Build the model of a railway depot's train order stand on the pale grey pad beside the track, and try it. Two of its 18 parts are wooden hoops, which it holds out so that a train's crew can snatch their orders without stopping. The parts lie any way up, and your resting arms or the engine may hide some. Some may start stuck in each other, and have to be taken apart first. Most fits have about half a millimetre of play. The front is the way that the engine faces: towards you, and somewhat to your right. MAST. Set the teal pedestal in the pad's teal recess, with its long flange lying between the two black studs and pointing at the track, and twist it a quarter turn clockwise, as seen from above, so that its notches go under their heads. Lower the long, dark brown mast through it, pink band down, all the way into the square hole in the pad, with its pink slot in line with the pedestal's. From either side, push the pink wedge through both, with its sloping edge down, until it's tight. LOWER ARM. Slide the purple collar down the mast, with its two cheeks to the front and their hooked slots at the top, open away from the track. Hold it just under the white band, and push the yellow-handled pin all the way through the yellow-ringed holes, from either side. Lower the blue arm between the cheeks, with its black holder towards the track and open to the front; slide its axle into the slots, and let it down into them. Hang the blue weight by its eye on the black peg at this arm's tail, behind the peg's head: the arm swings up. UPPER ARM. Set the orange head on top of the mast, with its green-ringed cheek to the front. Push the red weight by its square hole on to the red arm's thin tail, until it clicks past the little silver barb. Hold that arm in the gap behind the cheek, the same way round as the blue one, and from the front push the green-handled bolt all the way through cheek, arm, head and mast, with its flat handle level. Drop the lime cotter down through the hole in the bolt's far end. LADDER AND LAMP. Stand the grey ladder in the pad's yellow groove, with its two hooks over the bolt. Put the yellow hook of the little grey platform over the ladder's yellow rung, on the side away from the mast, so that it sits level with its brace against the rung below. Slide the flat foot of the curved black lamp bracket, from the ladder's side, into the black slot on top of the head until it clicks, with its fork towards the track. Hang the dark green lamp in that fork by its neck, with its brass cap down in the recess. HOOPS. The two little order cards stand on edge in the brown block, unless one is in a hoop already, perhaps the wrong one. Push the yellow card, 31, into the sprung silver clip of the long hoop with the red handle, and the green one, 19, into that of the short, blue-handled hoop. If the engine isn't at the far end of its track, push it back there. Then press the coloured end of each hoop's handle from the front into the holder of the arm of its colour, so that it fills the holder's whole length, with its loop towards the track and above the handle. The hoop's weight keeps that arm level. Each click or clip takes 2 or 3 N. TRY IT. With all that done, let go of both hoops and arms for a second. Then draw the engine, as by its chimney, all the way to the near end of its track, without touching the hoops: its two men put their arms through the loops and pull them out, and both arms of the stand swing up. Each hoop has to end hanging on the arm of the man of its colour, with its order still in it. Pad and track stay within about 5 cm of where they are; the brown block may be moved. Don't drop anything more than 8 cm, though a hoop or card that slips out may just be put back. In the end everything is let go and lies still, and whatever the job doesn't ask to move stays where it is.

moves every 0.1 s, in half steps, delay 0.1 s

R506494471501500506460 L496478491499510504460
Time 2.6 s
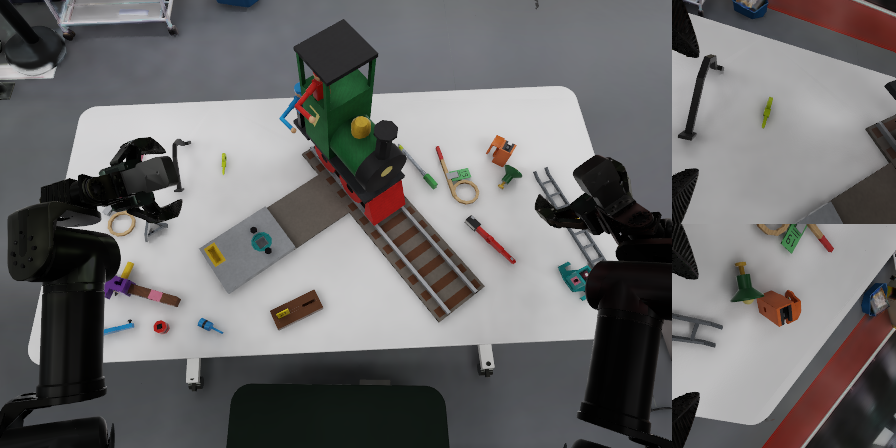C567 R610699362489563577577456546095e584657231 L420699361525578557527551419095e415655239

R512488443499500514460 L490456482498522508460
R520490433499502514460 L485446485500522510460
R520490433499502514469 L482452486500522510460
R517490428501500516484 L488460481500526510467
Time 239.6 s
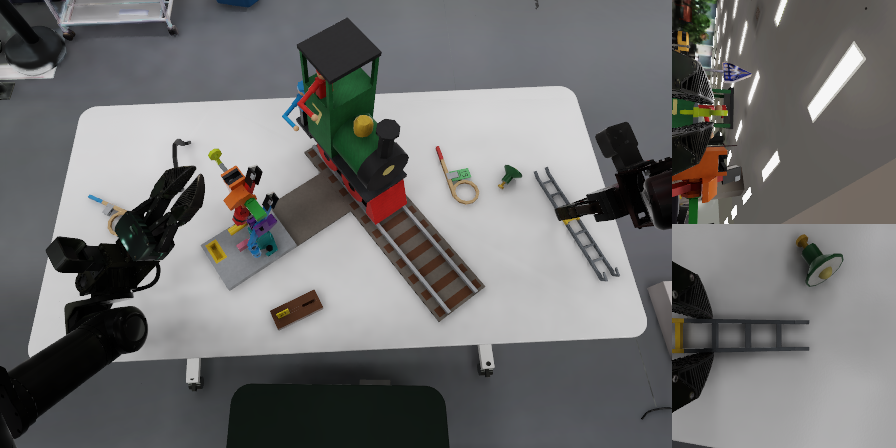C567 R621717351488594531594500535031e607614262 L446653338568451554561498421018e396642241

R498502500500500500469
R498500500500500500469
hold
hold
hold
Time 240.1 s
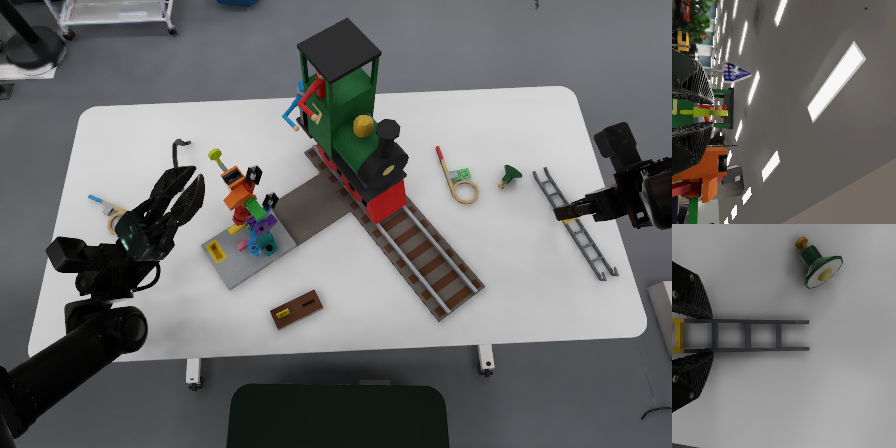C567 R621717351488594531594500535031e607614261 L446653338568451554561498421018e396642241

hold
R498470498 L500500500500500500529
R496440497 L500500500500500500529
R500446508 L500500500500500500522
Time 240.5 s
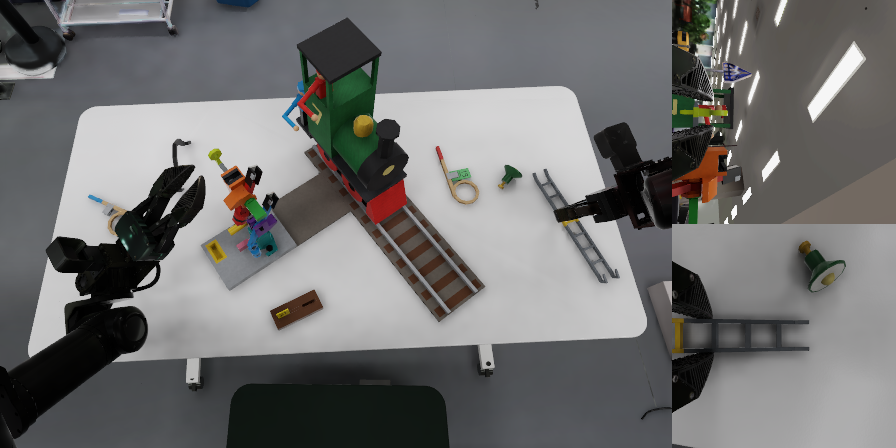C567 R620715349488595530594501535031e609613261 L446653338568451554561498421031e396642241

R478462499500504510490 L500500500500500500509
R451470480494510519490
R445464480494510519490
R445466480494510519490
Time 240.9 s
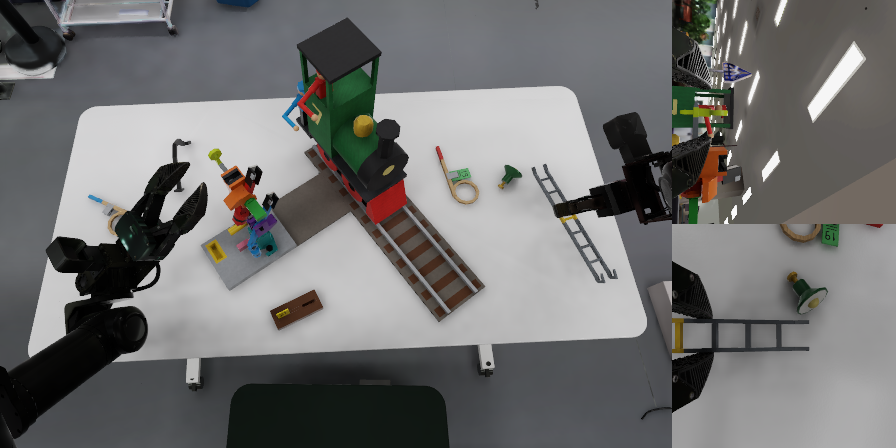C567 R614707347481594528595510530031e613609258 L446653338568451554561498421046e396642241

R441470480494510521490
R441472478494510521490
R442474476492510521490
R440474475491510523490
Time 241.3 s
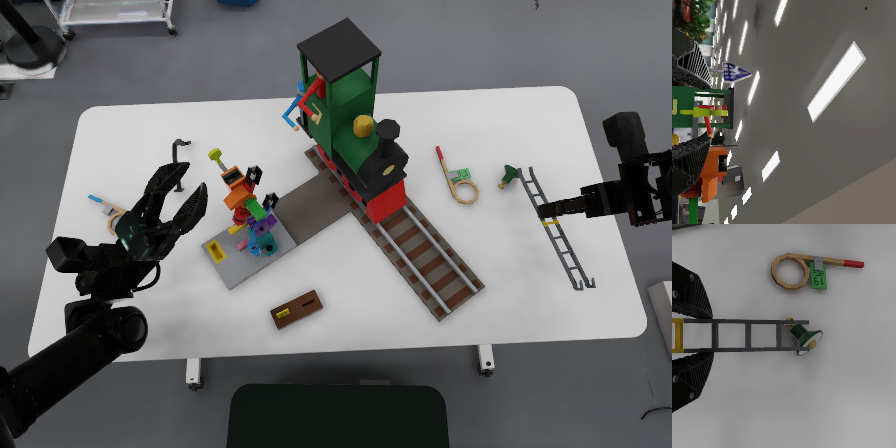C567 R601702342469592525594526522032e615608256 L446653338568451554561498421046e396642241

R441474478494510521490
R444474476494512521490e508514483
R440474473491512523490e508516481
R440476475491512523490
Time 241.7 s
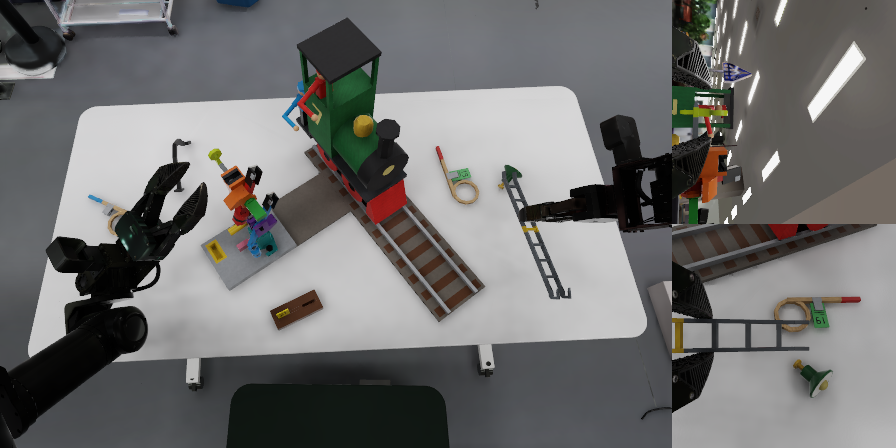C567 R589697337457587522590541513032e616609253 L446653338568451554561498421046e396642241

R442476474492510521490 L511476484507502507500
R442476474492510521490 L523452470513506515500
R444476474492510521490 L526440462517508518500
R442478472492510521490 L526438464519508518500
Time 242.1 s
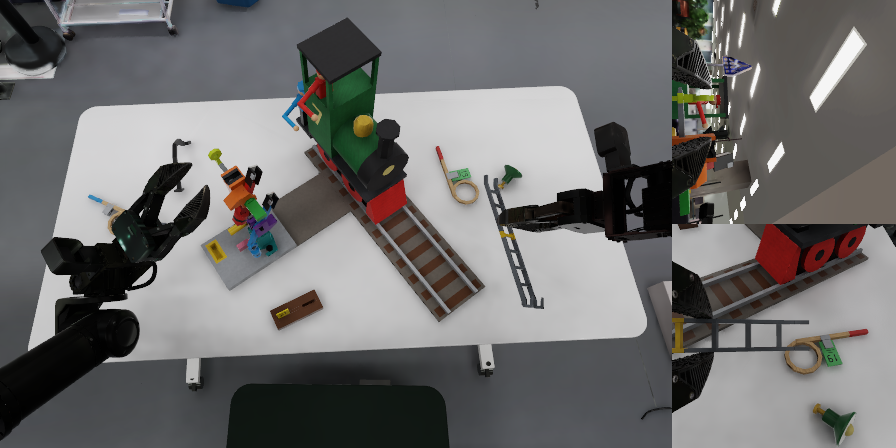C567 R576692331445581521583556503032e618611249 L449648334572453550559506420046e392638240

R442478472492512521490 L528440461518508520500
R442480472492512521490 L524438464517506518500
R445480470492512521490 L524440462517508518500e465460483
R441478469491510523490 L526442461519508518500e467460481
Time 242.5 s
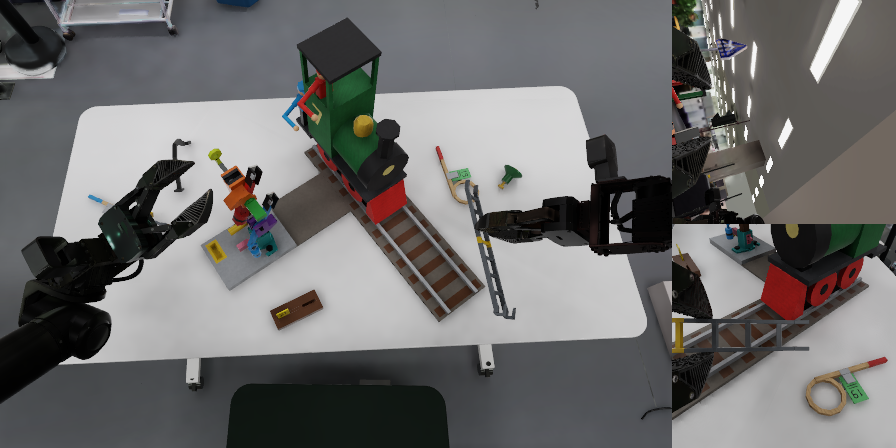C567 R563687326435573521573568493032e620613244 L455636327581458541553523419046e384629238

R443480470492510521490 L523444466519506518500
R443482470492510521490 L526456464516508520500
R441480468490510520490 L526462464519508518500
R443482468490510520490 L526468464517506518500
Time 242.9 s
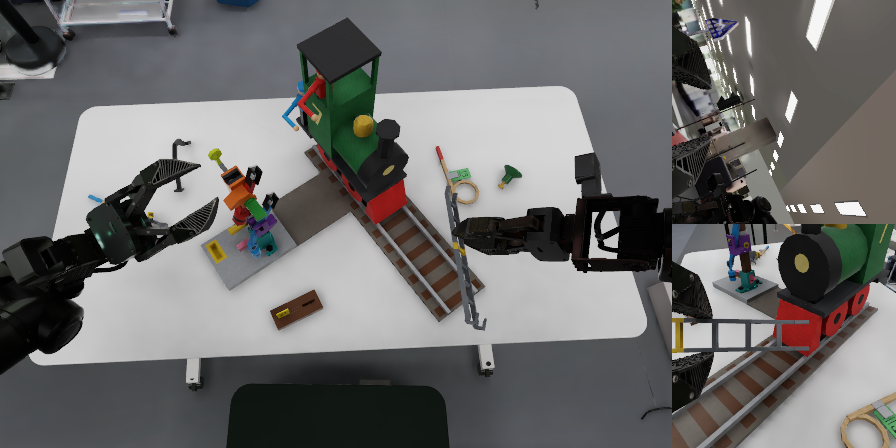C567 R551682321425563523560578483032e622613239 L461627319588465531544540420046e379622236

R441480468492510521490 L526478464517506518500
R439482467490510520490 L526486462519508518500
R440482465490510520490 L526494464517508518500
R439482467490510520490 L526504464517506518500
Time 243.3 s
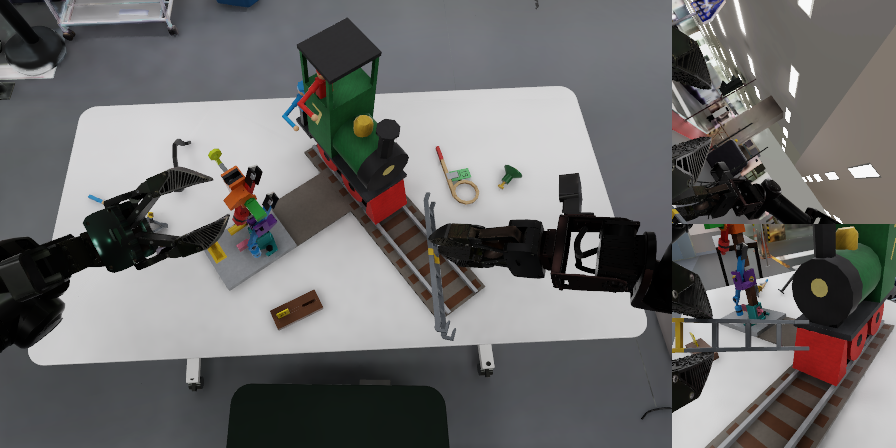C567 R539677316419552526546585474032e624612234 L467625312594473523534554423046e376616234

R438480465489510522490 L526514464517506518500
R437480467491508523490 L526518464517508518500
R440480465492510521490 L525528466517508518500
R437478467490510520490 L528540465516506520500
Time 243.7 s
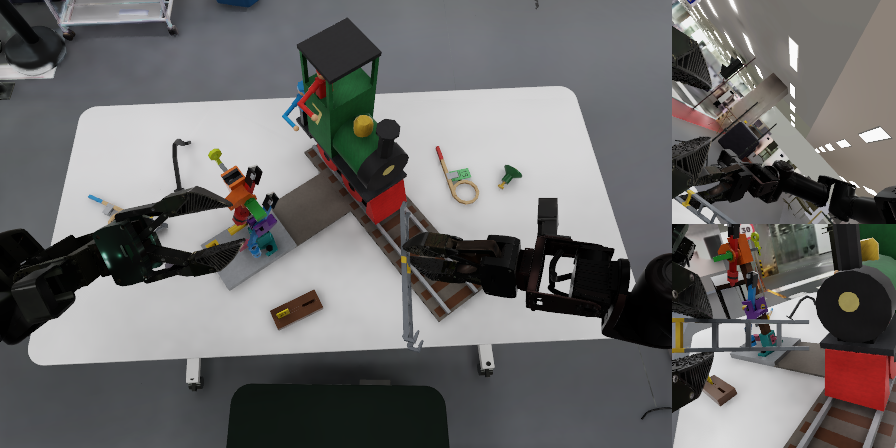C567 R526672310413540529530589466032e625612230 L472628305597483516523567429046e375614233

R438478465490508520490 L528544465517506518500
R437480469491510523490 L526548462517508518500
R435478466491510523490e493526482 L526554464515508517500
R434478464489508522490 L528554465515508517500
